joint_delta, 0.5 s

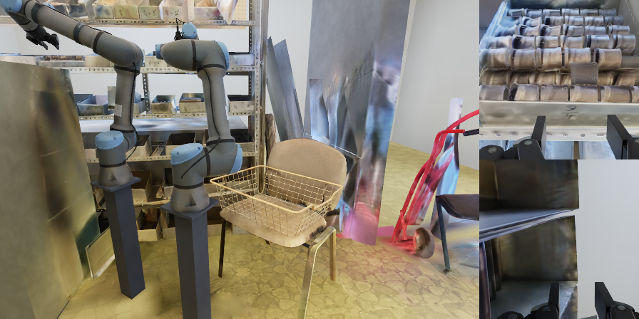R joints -39 -113 -60 -15 75 -89, 676 275 857, 80 58 -13, 11 7 99, 30. L joints 36 -78 -76 -110 28 82, 78 757 826, 69 55 -47, 63 -78 0, 50. Camera -669 -865 647, 82 49 -29, 52 -86 0

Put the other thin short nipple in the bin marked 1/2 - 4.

R538672270591460495501 L500500500500500500499
